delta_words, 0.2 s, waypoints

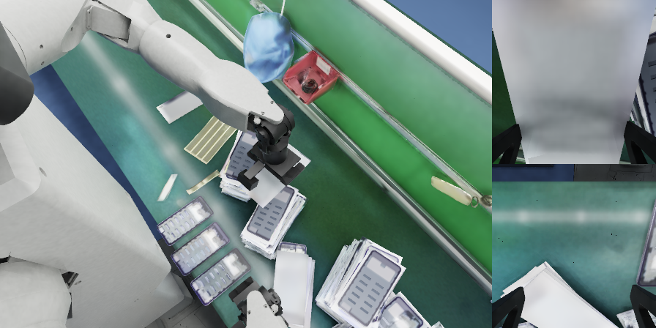R 27 850 13, 0 100 0, -62 0 79, 89. L 77 747 337, 10 99 -4, -69 10 71, 84. Camera 940, 0 90 43, 100 0 0

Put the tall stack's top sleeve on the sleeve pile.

R right 0 tipaway 0 open 1 L left 57 down 7 away 64 cw 1 tipleft 1 close 6
